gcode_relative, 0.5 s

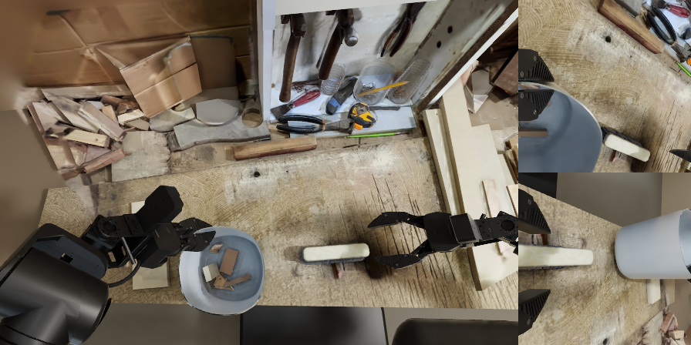R 269 -66 128, -7 78 -62, 100 9 0, 68. L 272 324 206, 24 -46 -85, -83 -55 6, 9. Camera 159 202 864, 36 1 -93, 2 -100 -1

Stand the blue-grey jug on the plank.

T1 G91 G1 X-0.5 Y0.1 Z-0.3 A0.0 B0.0 C0.0 S69.6
T2 G91 G1 X36.1 Y7.4 Z-23.9 A1.6 B-2.3 C1.7 S0.0
